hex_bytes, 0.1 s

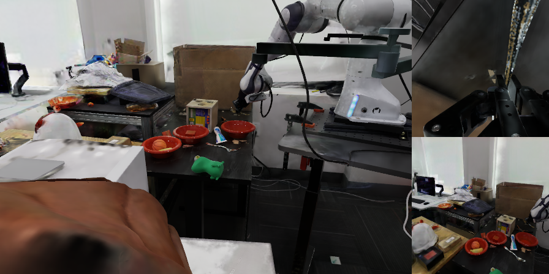R 202 526 1630, -20 92 33, -85 0 -52, 11. Camera 558, 0 39 92, 100 0 0

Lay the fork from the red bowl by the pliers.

80D80181D800800800FFF
